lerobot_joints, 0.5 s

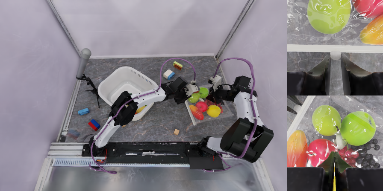R joints -27 78 56 -47 -42 -61, 289 -346 125, 54 48 -69, 67 -74 2, 0. L joints -57 136 112 -22 14 14, 303 -217 62, 17 -70 -69, -97 -23 0, 15. Camera -112 15 853, 50 3 -87, 1 -100 -3
{"right_j1.pos": -27.3, "right_j2.pos": 77.6, "right_j3.pos": 55.9, "right_j4.pos": -46.9, "right_j5.pos": -42.4, "right_j6.pos": -60.8, "right_grip.pos": 0, "left_j1.pos": -57.0, "left_j2.pos": 135.5, "left_j3.pos": 112.1, "left_j4.pos": -22.2, "left_j5.pos": 13.7, "left_j6.pos": 14.3, "left_grip.pos": 18}

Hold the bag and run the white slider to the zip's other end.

{"right_j1.pos": -27.1, "right_j2.pos": 78.5, "right_j3.pos": 55.3, "right_j4.pos": -47.8, "right_j5.pos": -41.7, "right_j6.pos": -60.9, "right_grip.pos": 0, "left_j1.pos": -68.0, "left_j2.pos": 128.8, "left_j3.pos": 100.0, "left_j4.pos": -14.9, "left_j5.pos": 6.7, "left_j6.pos": 6.5, "left_grip.pos": 0}
